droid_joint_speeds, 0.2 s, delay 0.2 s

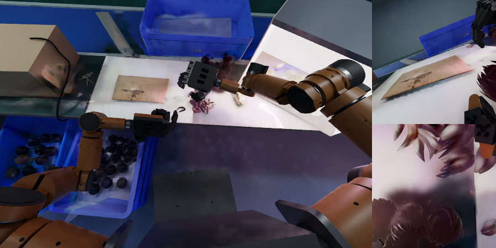R joints -5 87 82 33 -44 -63 24, 713 -22 34, 16 8 -98, -87 -45 -18, 58, tips -96 -73 150, -109 -132 153, -85 -150 151, -37 -90 43, -19 -109 36. L joints -99 -78 -104 104 -89 -87 -41, 565 152 36, 87 -6 -50, 11 -95 30, 91, tips -95 64 157, -132 160 151, -109 181 149, -36 90 43, -18 109 35. Torso joints 360. Base. Head 20 45. Camera 219 60 742, 37 -5 -93, -11 -99 1

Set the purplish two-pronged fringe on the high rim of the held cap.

[0.00, 0.00, 0.00, 0.00, 0.00, 0.00, 0.00, 0.62, 0.000, 0.000, 0.000, 0.000, 0.000, 0.000, 0.000, 0.000, 0.000, 0.000, 0.000, 0.000, 0.000, 0.000, 0.000, -0.03, 0.00, 0.01, -0.02, 0.00, -0.01, 0.00, 0.73, 0.000, 0.000, 0.000, 0.003, -0.009, -0.015, 0.006, -0.014, -0.015, 0.000, 0.000, 0.000, 0.000, 0.000, 0.000, 0.000, 0.000, 0.000, 0.00, 0.00, 0.00]
